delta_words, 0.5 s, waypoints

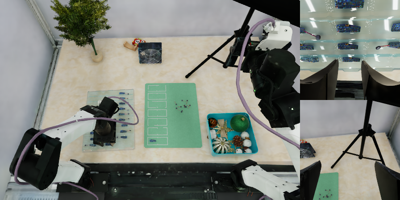R 282 535 469, 7 11 99, 100 4 -8, 86. L -205 939 318, -1 99 12, 100 1 3, 40. Camera 959, -2 87 49, 100 2 0

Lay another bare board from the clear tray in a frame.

R right 0 tipaway 0 L right 1 down 4 away 3 tipaway 1 close 1
